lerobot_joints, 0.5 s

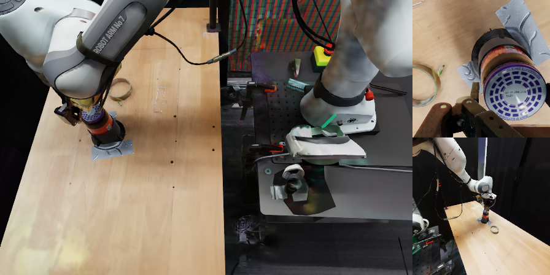R joints 13 32 -4 -99 1 132 28, 667 108 133, 0 -1 -100, 34 94 -1, 73. Camera 323 466 747, 4 -44 -90, -100 -7 -1
{"j1.pos": 12.7, "j2.pos": 32.0, "j3.pos": -3.7, "j4.pos": -98.6, "j5.pos": 1.3, "j6.pos": 132.2, "j7.pos": 27.9, "grip.pos": 84}

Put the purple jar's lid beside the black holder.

{"j1.pos": 12.3, "j2.pos": 33.2, "j3.pos": -3.3, "j4.pos": -97.3, "j5.pos": 1.5, "j6.pos": 131.8, "j7.pos": 26.7, "grip.pos": 30}
